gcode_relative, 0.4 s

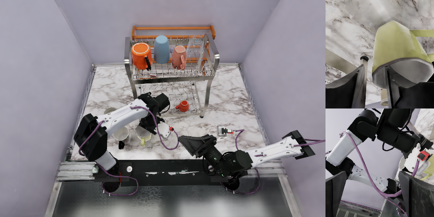R 75 -46 291, 75 64 16, 37 -21 -91, 87. L 211 119 98, -6 -3 -100, -84 55 4, 36. Camera -113 42 855, 49 -1 -87, -1 -100 0

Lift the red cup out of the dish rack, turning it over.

T1 G91 G1 X0.0 Y0.0 Z0.0 A0.0 B0.0 C0.0 S87.8
T2 G91 G1 X-1.9 Y-2.1 Z40.3 A-2.8 B-2.8 C3.3 S36.3
